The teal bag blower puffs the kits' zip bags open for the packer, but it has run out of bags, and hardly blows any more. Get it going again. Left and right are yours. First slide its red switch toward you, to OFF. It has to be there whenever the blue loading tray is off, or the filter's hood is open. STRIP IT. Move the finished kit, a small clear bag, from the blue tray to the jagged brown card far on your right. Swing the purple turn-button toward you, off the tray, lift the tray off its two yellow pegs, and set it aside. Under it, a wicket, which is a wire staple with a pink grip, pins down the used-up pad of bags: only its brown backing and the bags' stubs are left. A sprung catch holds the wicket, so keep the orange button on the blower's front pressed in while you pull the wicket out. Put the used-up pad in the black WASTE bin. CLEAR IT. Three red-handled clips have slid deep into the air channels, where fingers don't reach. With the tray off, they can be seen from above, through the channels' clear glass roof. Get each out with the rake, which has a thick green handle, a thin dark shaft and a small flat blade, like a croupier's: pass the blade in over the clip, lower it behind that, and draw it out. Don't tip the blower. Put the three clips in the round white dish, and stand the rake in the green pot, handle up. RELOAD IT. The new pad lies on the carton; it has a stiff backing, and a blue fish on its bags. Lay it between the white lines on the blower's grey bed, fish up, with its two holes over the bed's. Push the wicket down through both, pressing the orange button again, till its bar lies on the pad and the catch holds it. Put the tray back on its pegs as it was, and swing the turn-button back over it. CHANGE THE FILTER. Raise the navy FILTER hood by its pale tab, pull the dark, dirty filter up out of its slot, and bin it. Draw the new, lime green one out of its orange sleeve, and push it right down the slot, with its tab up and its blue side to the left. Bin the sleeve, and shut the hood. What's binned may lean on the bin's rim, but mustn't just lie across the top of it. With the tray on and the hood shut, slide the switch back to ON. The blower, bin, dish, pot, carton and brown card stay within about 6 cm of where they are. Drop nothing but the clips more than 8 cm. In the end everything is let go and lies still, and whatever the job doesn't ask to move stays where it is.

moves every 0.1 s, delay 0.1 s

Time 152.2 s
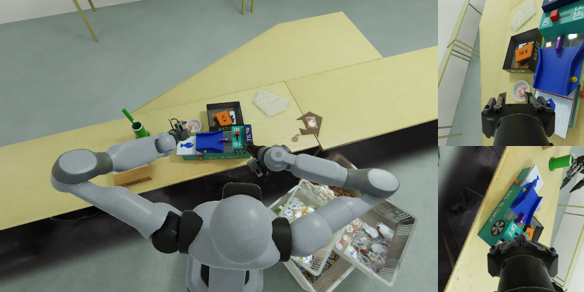C562 R527758384460570559450430550000e640699311 L458761414518566573540563434045e390659310

hold
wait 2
R501494498499500500540
R503488495499500500540
R503480496501499500540
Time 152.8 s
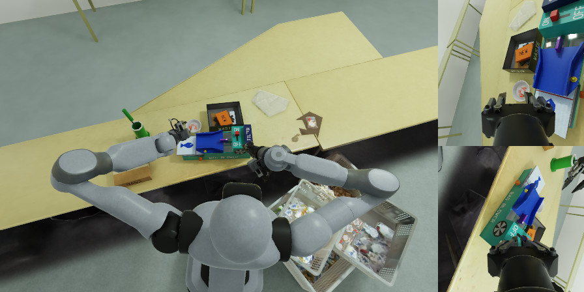C562 R528757383461572558450431552027e640698310 L458761414518566573540563434045e390659310

R503480495501499500533
R503481496502500500520
R503482496501500500510
R501488497
